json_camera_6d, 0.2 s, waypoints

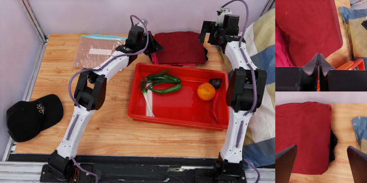R 350 -263 1112, -11 -44 89, 99 3 14, 89. L 113 -218 1118, 69 -35 64, 63 -17 -76, 0. Camera 963, -1 -51 -86
{"right": {"position": [0.350, -0.263, 1.112], "rotation": [0.089, -0.896, -0.434, 0.990, 0.033, 0.135], "gripper": 0.089}, "left": {"position": [0.113, -0.218, 1.118], "rotation": [-0.372, -0.923, -0.101, 0.626, -0.169, -0.761], "gripper": 0.000}}

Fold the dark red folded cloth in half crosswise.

{"right": {"position": [0.349, -0.261, 1.112], "rotation": [0.089, -0.898, -0.431, 0.990, 0.033, 0.136], "gripper": 0.089}, "left": {"position": [0.112, -0.219, 1.117], "rotation": [-0.368, -0.924, -0.103, 0.635, -0.168, -0.754], "gripper": 0.000}}
